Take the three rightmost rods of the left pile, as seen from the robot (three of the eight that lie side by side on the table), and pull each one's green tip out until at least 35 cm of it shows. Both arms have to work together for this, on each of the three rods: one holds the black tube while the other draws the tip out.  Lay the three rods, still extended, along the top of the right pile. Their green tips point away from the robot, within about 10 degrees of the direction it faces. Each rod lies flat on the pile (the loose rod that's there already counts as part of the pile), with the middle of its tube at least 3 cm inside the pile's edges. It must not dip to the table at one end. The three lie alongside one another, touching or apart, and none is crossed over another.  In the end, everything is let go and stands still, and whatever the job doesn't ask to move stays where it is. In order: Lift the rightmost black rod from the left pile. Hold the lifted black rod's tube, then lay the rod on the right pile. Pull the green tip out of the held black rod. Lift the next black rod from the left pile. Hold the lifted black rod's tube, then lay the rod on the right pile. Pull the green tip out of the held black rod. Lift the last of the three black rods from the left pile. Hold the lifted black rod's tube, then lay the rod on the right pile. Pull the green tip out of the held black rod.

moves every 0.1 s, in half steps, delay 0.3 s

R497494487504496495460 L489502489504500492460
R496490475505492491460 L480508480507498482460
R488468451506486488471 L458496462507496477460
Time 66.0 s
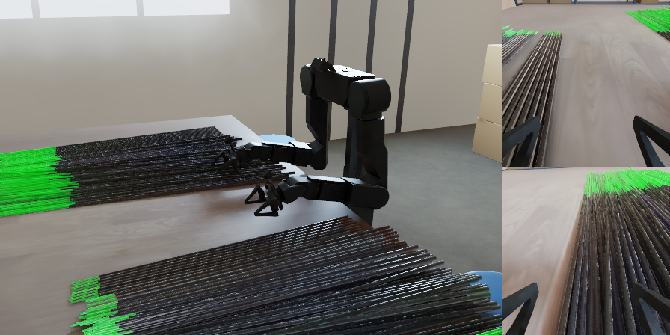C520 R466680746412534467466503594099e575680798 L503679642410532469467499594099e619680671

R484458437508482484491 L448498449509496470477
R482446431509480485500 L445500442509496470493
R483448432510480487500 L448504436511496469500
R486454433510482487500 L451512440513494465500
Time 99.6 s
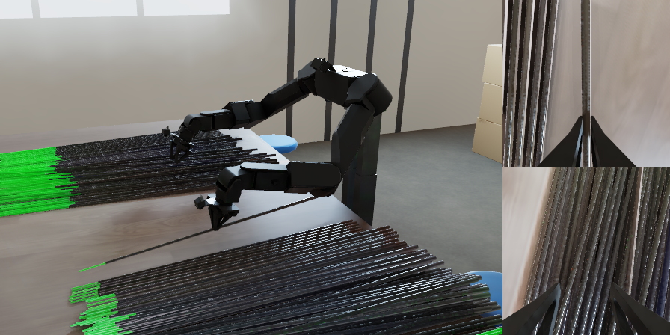C520 R423673748455586477451498587054e501631814 L475685615469595500442481579008e565643625

R547492423497480500500 L489478516514486515493e510504497
R540496431497484500500 L491482517509492511493e505496494
R538496435499484498500 L493480508503494510493
R541494435500484500500 L495480506507488512493
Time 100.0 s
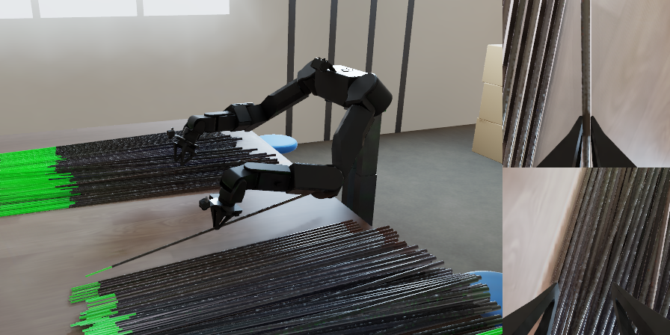C520 R430672738458586473443499582056e501634811 L475684616464593504436472572008e567646626

R547490420498480501500 L499484511511486514493
R538488432497482500500 L496484511509492511493
R538490438497484500500 L491480517510492513493
R535486437498484501500 L488478517511488514493
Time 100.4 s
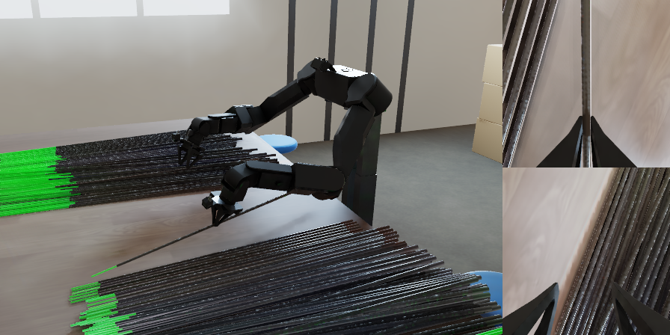C520 R436672727461587469436499577056e500635807 L475683619458591505433465565008e569647626

R544480420498480501500 L491478517512486516493e510516510
R536480432497484502500 L494482515510492513493e508510504
R531478435497484502500 L495480509505492514493
R535482437500484503500 L493478508508486517493
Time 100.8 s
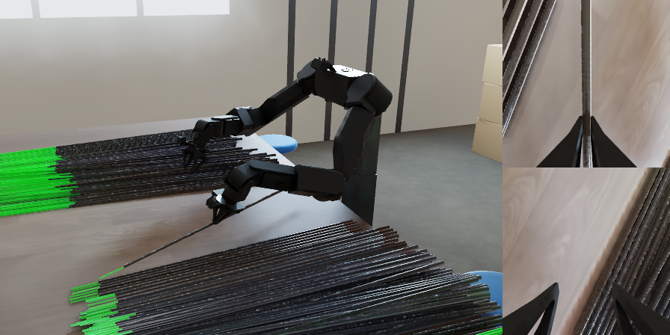C520 R443672717466587465429500570056e499636802 L474682622452587507430457557008e570651629

R543478421500480503500 L493480521511486517493
R535480435497484502500 L492482519508492514493
R532480440497486502500 L491480515508492514493
R533482439498484501500 L492478509508488517493
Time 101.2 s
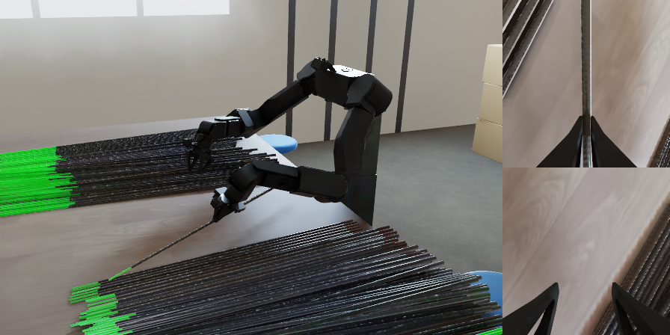C520 R448671709468587463423499564056e498637797 L474681623446584507430450550008e572654631

R543480421498480501500 L494478515511486517493
R532482437498486501500 L495484516510492513493
R530486444500486500500e486480463 L493480513507492515493
R531490445500486500500e486478463 L493478508506486518493
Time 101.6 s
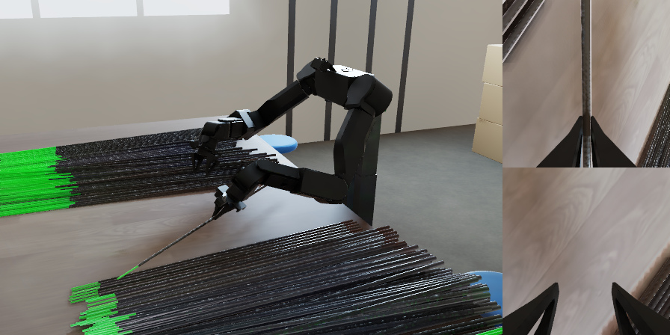C520 R456669696473587459416500555056e497637790 L473680627438578506430441541008e573659636

R537484431500482500500 L495478516509486518493
R530486444500486500500 L495482516508490514493
R528490445500488500500 L496480511507490515493
R530492444500488500500 L495478504506486518493
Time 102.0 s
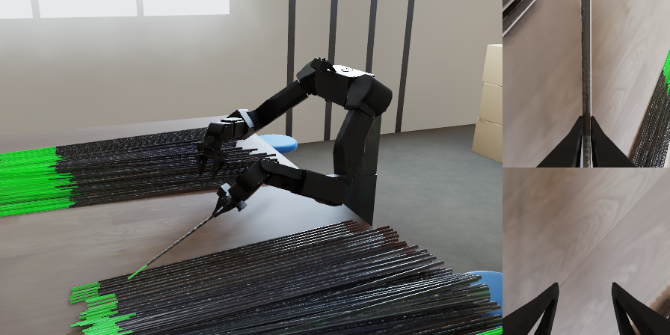C520 R463667685477587456411499546056e495635782 L473679629431573504433434534008e575663641

R539488429500484500500 L495480514509486518493
R531488443500486500500 L495484514507492512493
R527496446500488500500 L496480511505490514493
R527506446502488499500 L497478502505484519493
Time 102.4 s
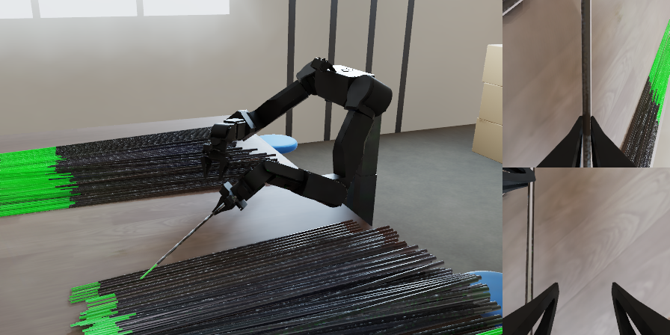C520 R469666675481587454407499537056e495634774 L472678632425566501436428525008e576667648

R537508436502484499500 L498480514508486519493
R529500450500488500500 L498488514507492512493
R509514475 L497484500503496508493
R497530492 L499482488499498506493
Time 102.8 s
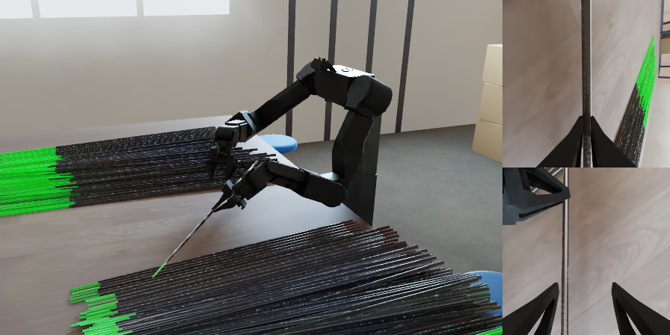C520 R476666665485587452404499528056e495633766 L472677635420560497441421518008e577671655

R499540498 L499482488
R505536496 L499484488
R511536494 L499486488
R514534495 L498488491
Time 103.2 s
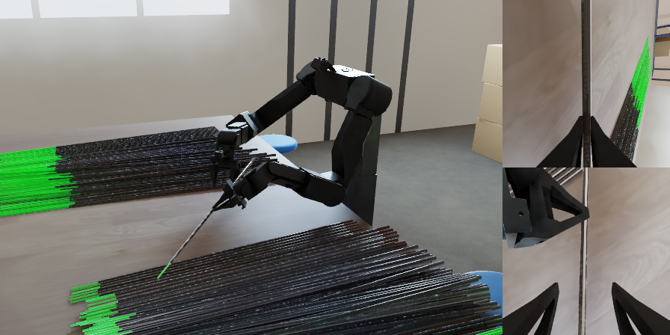C520 R477668660486586451403498525056e496632762 L472677637418557497443420516008e577672660

R511528494 L498490494
R511526494 L498494497
R511526494502498496500 L499496498
R511528494
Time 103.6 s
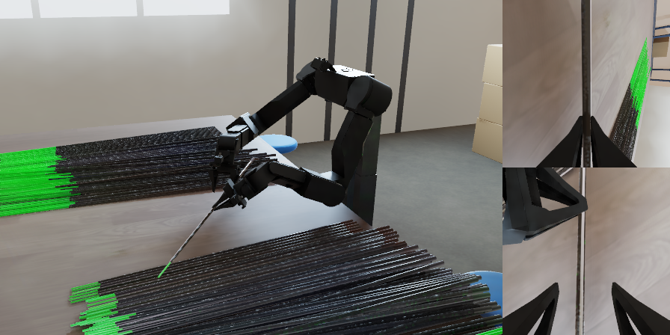C520 R477673660486586451403498525056e497634761 L472676637418557496443419515008e577672660

R509522495
R510516497
R512510496
R512510496
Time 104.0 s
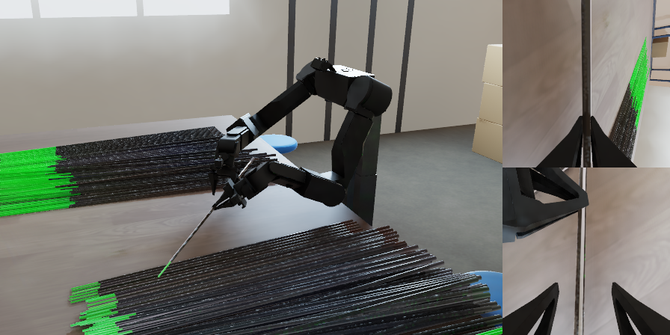C520 R477675660486586451403499524056e497634761 L472676636418556496444419515008e577672660

R511510494
R509508495
R504504499
hold
hold
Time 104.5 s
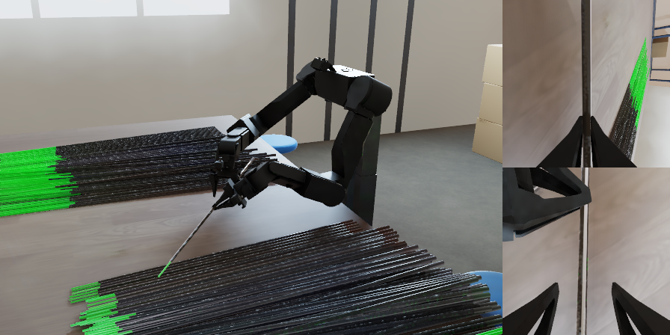C520 R478677659487586451403499524056e497635760 L472676636418556496444419515008e577672660

R500502500500502500470
R500502500500506503470
R503500500500504503460
R508500497500500500476
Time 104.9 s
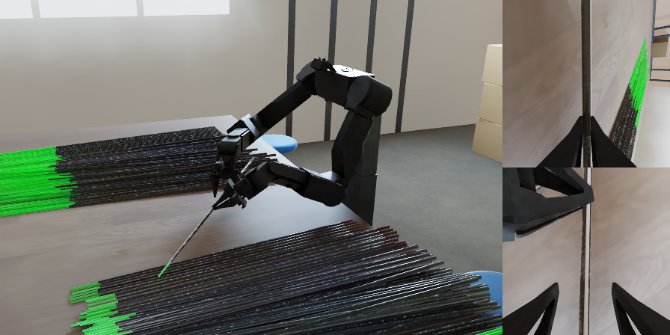C520 R478677659487587451403499524050e498635760 L472676636418556496444419515008e577672660

R503494498498498501490
R499494498498500501492
R499494498500500500492
R500494497500500500492
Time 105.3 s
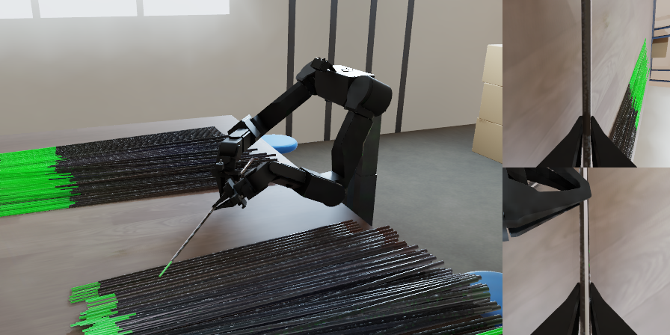C520 R478678659486587452404499527009e498636760 L472676636418556496444419515008e577672660

R499494498 L500500500500500500514
R500494497 L500500500500500500511
R500494497 L500500500500500500509
R500494497
R500496497
R500496497
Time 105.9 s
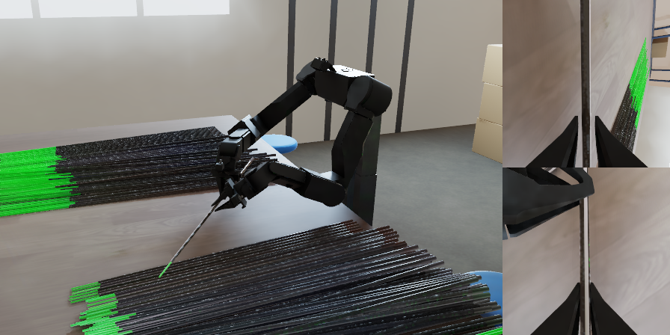C520 R478678659486587453404499527009e498636760 L472676636417556496444419515018e577672660

R506494521 L497498492500498500540
R510494545498496501492 L493496488500498500540
R510492571 L491496482500500500529
R496506596 L486490475500500500510
R497504591502502499492 L489492473
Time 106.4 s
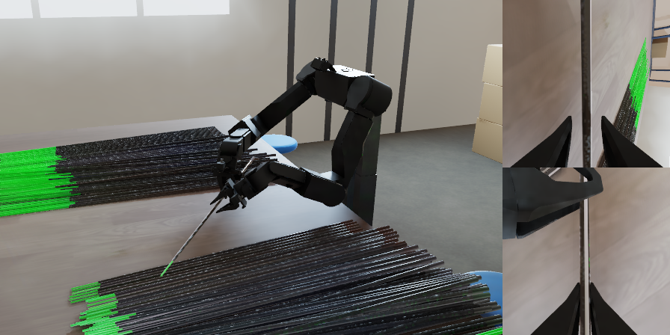C520 R480676659486586451403499525009e498636762 L472676636417556496444419515041e577672659

R507494581 L490494475
R510492581500498500492 L490494477500498500500
R508496582 L490496475
R503498586502498499492 L492494473502496499500
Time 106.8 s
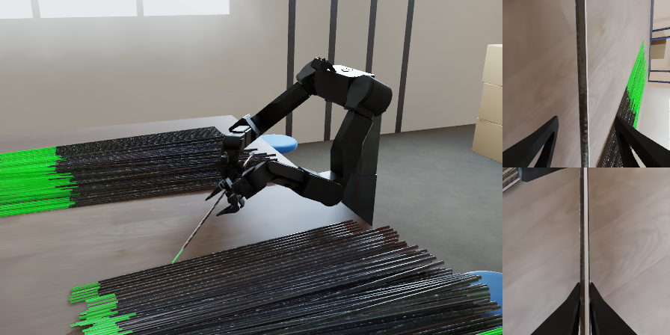C520 R482675673487586452403498524009e497638775 L470673633417556495444418515060e575671657

R506496586 L494494472
R503494586 L493494475
R508496585500500500492 L496496475500496500500
R509496584 L498494474
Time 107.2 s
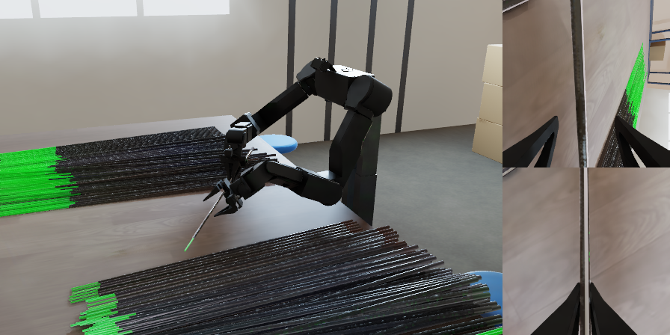C520 R485673687488586451402499521009e498639788 L469672629417556495444418514060e574669655

R507496584502498499492 L496494475
R506496586 L498492471500496500500
R505494588 L500492470500494500500
R508496585500500500492 L500494474
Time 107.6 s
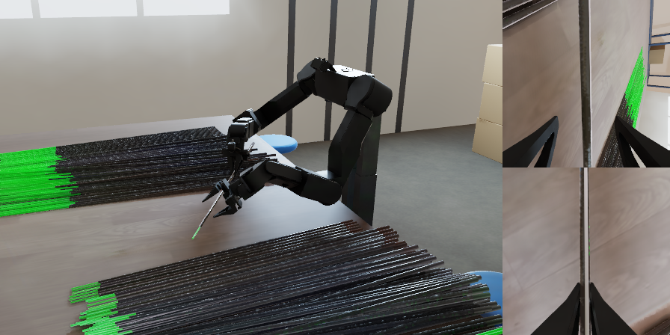C520 R487672701489586451402499519009e501638803 L468672625417556493444418513060e573668654

R508496585 L500494474502494499500
R507494584503500500492 L502492470502494499500
R507494581 L500492474500496500500
R503496556 L501494479
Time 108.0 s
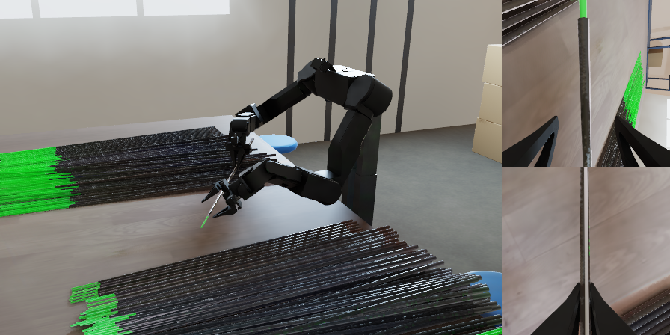C520 R489670714490586450401499517009e504635816 L468670621417555491444418512060e572667652

R504500548502500499492 L502498483502496499500
R503498543 L502498486
R498500550 L500496487
R497500545 L502496486500496500500
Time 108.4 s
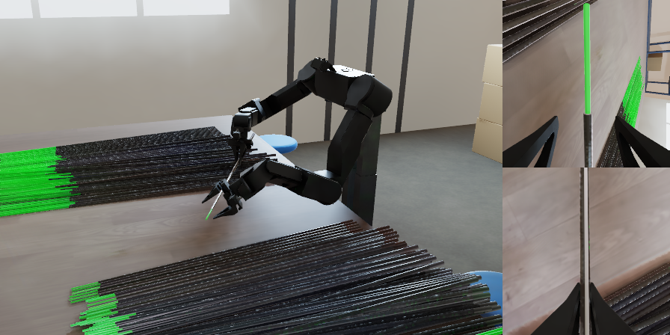C520 R491669725491586450401499516009e508631827 L469669617417555489444418510060e572667650

R501502537 L501496484
R500502533 L500496490
R499502531503500500492 L500496490
R499500531 L500496490
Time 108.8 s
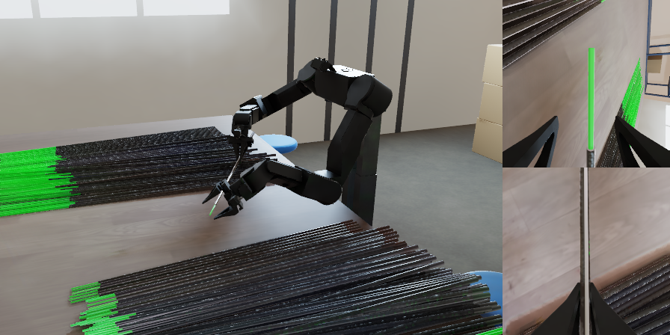C520 R492668731491586450401499515009e510628832 L469669616418555488444418509060e572666650

R497500532 L500496487
R498502530 L499496488
R497504522 L498498491
R498502517 L499498493
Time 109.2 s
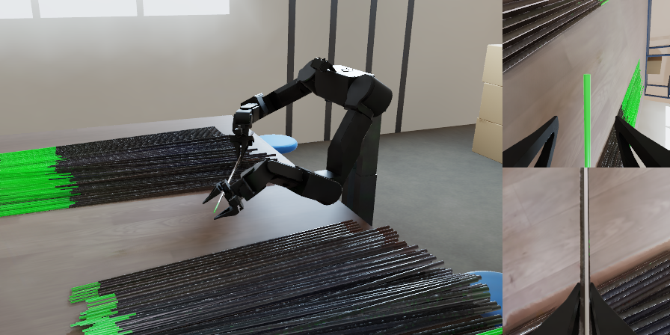C520 R492668734492586450401499514009e512627835 L470668615418555487444418509060e572666650

R497502515 L499498496
R497502515 L499498496
R497502515 L499498496
R497502512
R499502506
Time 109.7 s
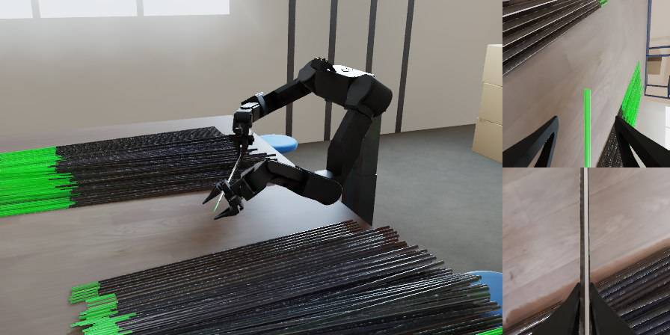C520 R493668735492586450401499514009e513626836 L470668614418555487444418509060e572666649

hold
hold
hold
L501500492498496501465
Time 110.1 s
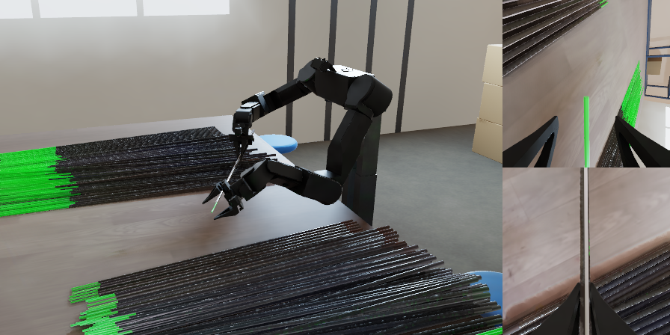C520 R492668737491587451401499515009e513625837 L469668614418555487443418509060e572666649

L501498484497496500465
L501500492499498498460
L499498496500500500474
L500500500498500501489
hold
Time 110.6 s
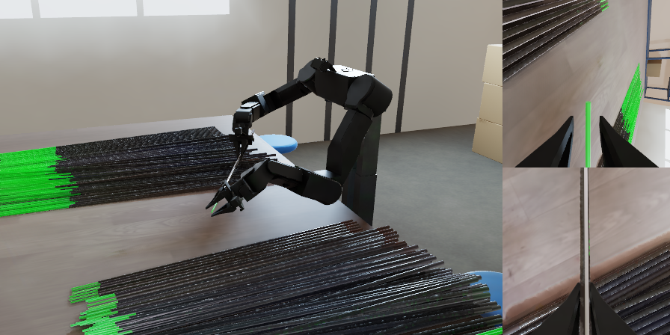C520 R492668737491587451401499515009e513625837 L470668612418555485443418508020e572666649

hold
L501504502
R503500520 L499504488
R505500539 L496504475
R509500561 L496504455
R510496568 L494498444
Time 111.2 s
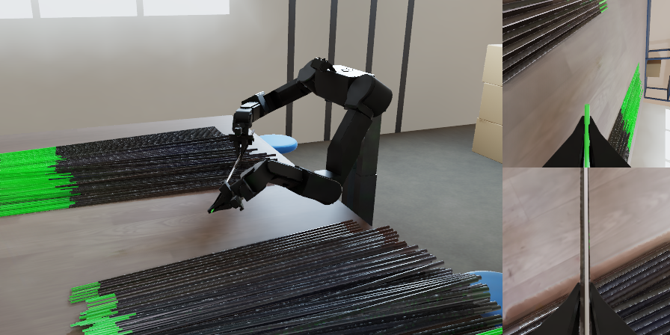C520 R492668737491586451401499515009e514624839 L470668612418555485444418509003e571665648

R508496552 L496500452
R509498554 L496502455
R508500559 L493502455
R507500558 L495502458
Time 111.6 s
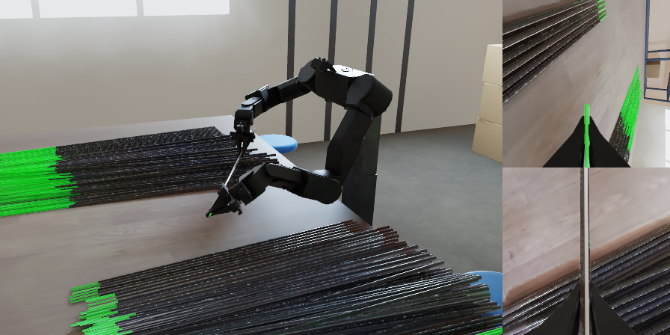C520 R494668747492586450401499515009e519619846 L469668605418555485444418509003e571663645

R506500556 L496500455
R509500561 L492502453
R505502562 L494502456
R504502558 L497502457
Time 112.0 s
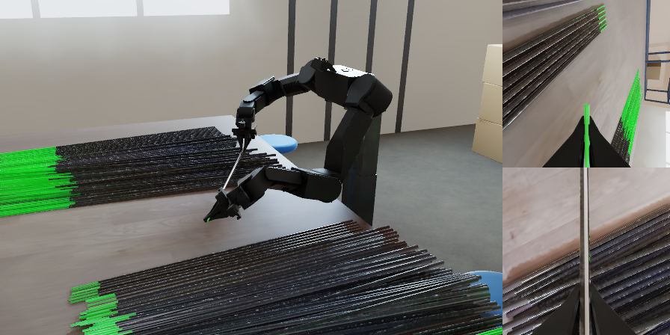C520 R496668759491586450401499515009e526608855 L467668596418555485444418509003e570659639

R506504551 L493502462
R504506560 L494502459
R498506540 L498502474
R499508531 L498502481
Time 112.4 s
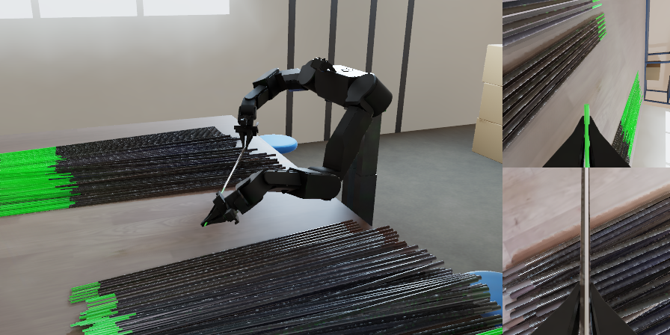C520 R498667769492586449401499515009e532600860 L466668588418555485444418509003e568655635

R499508531 L497502482
R498506537 L496498478
R498508530 L498498481
R497510525 L499500486
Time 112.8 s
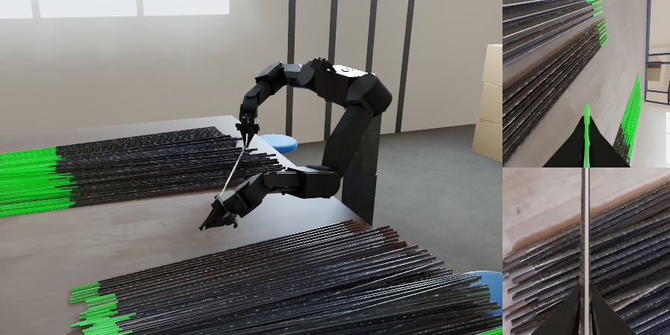C520 R499667776492586449401499515009e535592862 L465668583418555485443418509003e567651632

R498510524 L499502488
R498510524 L497500487
R498508524 L497498487
R497508522 L497498490
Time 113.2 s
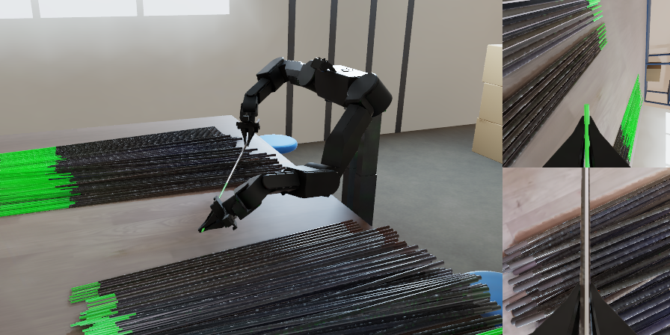C520 R499667780491586449401499515009e537588863 L465668580418555485443418509003e566649630

R496508518 L498498494
R496510511
R496510508
R496510508
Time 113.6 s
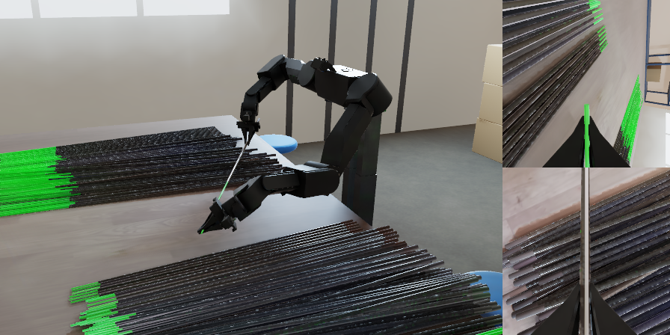C520 R500667783491586449401499515009e538586863 L465668578418555485443418509003e566648629

R496510508
R496510508
R496508508
R496506505
R500504503
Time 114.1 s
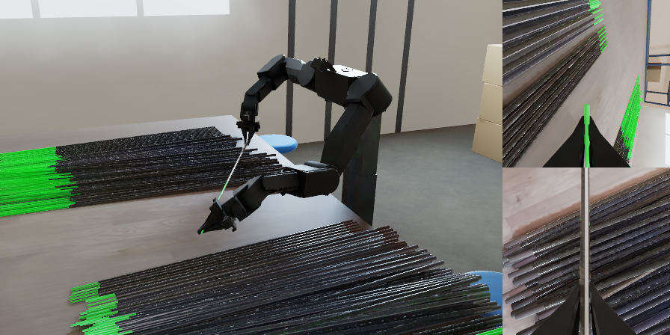C520 R500667783491586449401498515009e538585863 L465668578418555485443418508003e566647628

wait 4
L500500500500500500537
L500500500500500500537
L500500500500500500528
R498496497 L500502500500500500508
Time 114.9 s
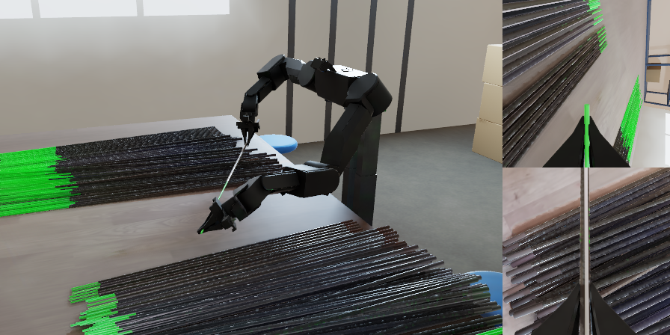C520 R499668784491586450401499515009e538585863 L465668578418555485443418508007e566647628

R498496497 L501504502
R498496497 L501504502
R498496497 L501504502
R478500492498508501492 L503508508499506493523
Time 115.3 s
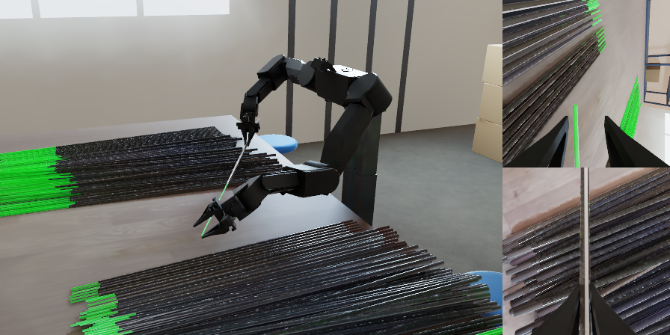C520 R500668785491586450401499515009e538586863 L465667577418555485444418509038e566647628

R461502485500514500492 L504512512497512487523
R441506473497520500492 L505514514495518481513
R422500462494524505492 L505514516493520478500
R433496469494520505492 L503508510492516483500
R435496472495520504492 L502512516494518482500
